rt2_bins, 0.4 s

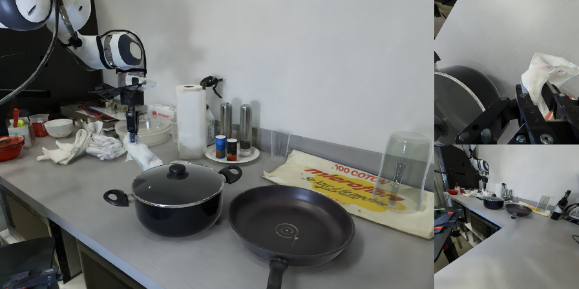R 439 441 160, -11 -32 -94, 24 91 -34, 24. Camera 329 -525 499, 36 86 -35, 92 -39 0

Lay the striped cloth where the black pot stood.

0 128 128 120 128 128 129 254
